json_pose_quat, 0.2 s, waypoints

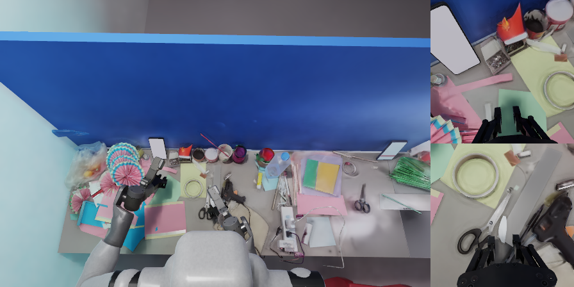R 290 -4 62, 49 27 -83, 49 -87 0, 27. L 404 232 112, 53 -24 -81, -41 -91 0, 18. Camera 78 5 1322, 38 -1 -93, 0 -100 1
{"right": {"position": [0.290, -0.004, 0.062], "rotation": [0.074, -0.925, -0.241, -0.284], "gripper": 0.027}, "left": {"position": [0.404, 0.232, 0.112], "rotation": [0.062, 0.930, -0.202, 0.299], "gripper": 0.018}}

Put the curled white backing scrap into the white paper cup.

{"right": {"position": [0.292, -0.004, 0.058], "rotation": [0.079, -0.923, -0.243, -0.287], "gripper": 0.026}, "left": {"position": [0.405, 0.232, 0.112], "rotation": [0.064, 0.930, -0.204, 0.299], "gripper": 0.019}}
